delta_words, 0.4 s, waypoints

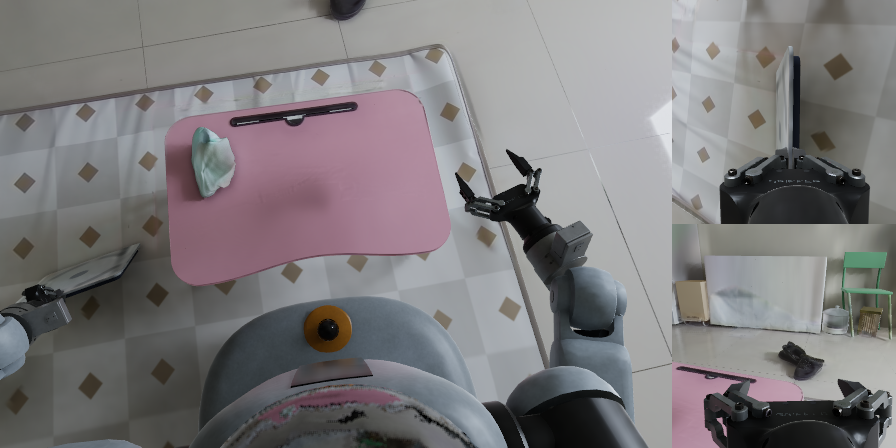R 260 820 383, -41 25 88, 90 -3 43, 102. L -579 1051 184, -16 89 43, 32 46 -83, 6. Camera 1015, 0 95 31, 100 0 0

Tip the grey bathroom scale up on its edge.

L left 25 up 29 away 66 tipnear 12 tipright 5 close 6
